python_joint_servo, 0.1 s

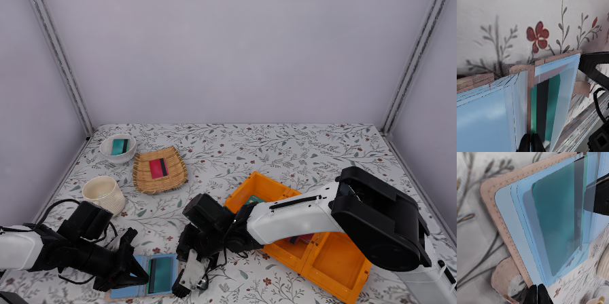R joints 66 132 87 -4 -10 -100, 205 134 14, 12 66 -74, 12 73 67, 0. L joints -28 71 16 -10 35 -45, 145 213 19, 5 -67 -74, 13 -73 67, 1. Camera -165 -3 668, 76 3 -65, 3 -100 -2
right.servo_j([1.152, 2.296, 1.524, -0.075, -0.175, -1.748])
right.gripper.move(0.000)
left.servo_j([-0.492, 1.240, 0.283, -0.166, 0.608, -0.794])
left.gripper.move(0.001)

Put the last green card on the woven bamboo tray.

right.servo_j([1.153, 2.308, 1.525, -0.091, -0.168, -1.746])
left.servo_j([-0.500, 1.240, 0.296, -0.160, 0.570, -0.808])
left.gripper.move(0.000)
